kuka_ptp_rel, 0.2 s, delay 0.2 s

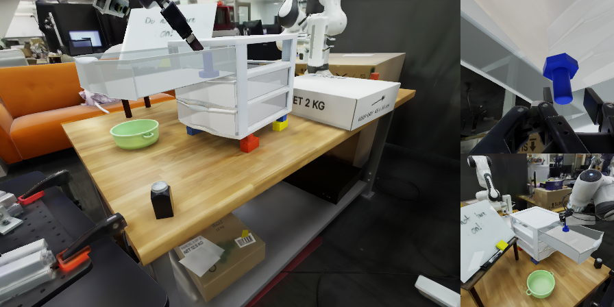R joints -4 -14 0 -150 -54 154 85, 502 -64 295, 41 -39 -83, 69 73 0, 37. Camera 89 -474 315, 69 55 -46, 60 -80 -5

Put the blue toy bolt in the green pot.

PTP_REL {A1 -0.21, A2 0.73, A3 -0.04, A4 0.33, A5 -0.83, A6 0.33, A7 0.69}
GRIP(37.6)
